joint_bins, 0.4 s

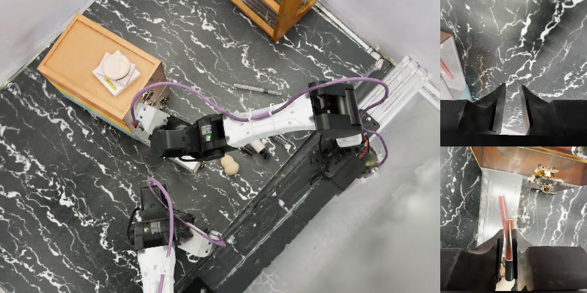R joints 53 107 80 -29 27 21, 323 7 100, 66 11 -74, 34 -93 16, 13. L joints -37 72 51 -61 8 116, 195 165 91, 2 -18 -98, -43 89 -17, 22. Camera 46 119 1264, 14 -15 -98, -71 -70 0

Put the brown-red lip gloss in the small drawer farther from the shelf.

128 132 117 144 128 127 0 129 128 128 129 128 129 61
